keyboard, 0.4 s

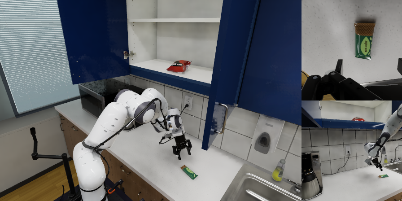R 235 856 950, 25 88 -40, 84 1 55, 87. Camera 960, 0 41 91, 100 0 0

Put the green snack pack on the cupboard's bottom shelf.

> d13 f43 s17 q1
